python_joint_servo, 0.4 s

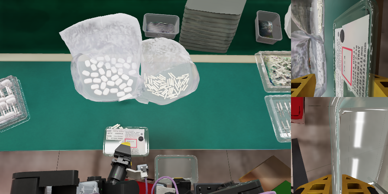R joints 104 104 19 -13 29 16, 43 -157 -71, 49 1 -87, 87 -1 49, 7. L joints -86 105 20 38 -60 41, 161 39 32, 88 -30 -36, -38 0 -93, 55. Camera 8 4 869, 40 -4 -91, -1 -100 3
right.servo_j([1.818, 1.812, 0.337, -0.223, 0.502, 0.284])
right.gripper.move(0.007)
left.servo_j([-1.508, 1.825, 0.357, 0.666, -1.041, 0.720])
left.gripper.move(0.055)

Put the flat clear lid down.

right.gripper.move(0.000)
left.servo_j([-1.498, 1.713, 0.376, 0.537, -0.996, 0.735])
left.gripper.move(0.019)
